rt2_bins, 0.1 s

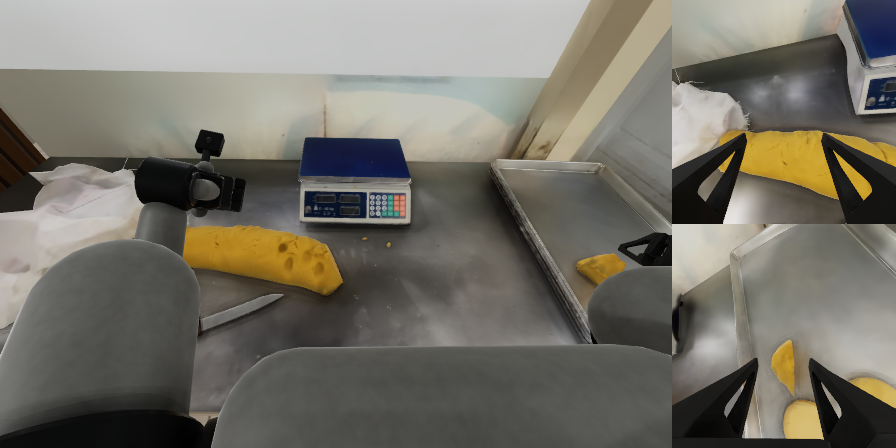R 394 -595 132, 73 -4 -69, -33 -89 -30, 62. L 529 306 188, 73 13 -67, -2 -98 -21, 89. Base. Camera 62 57 578, 69 -3 -73, -2 -100 2

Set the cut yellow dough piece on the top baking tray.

0 127 128 132 128 128 128 78 128 128 128 128 128 128 3 128 128 128
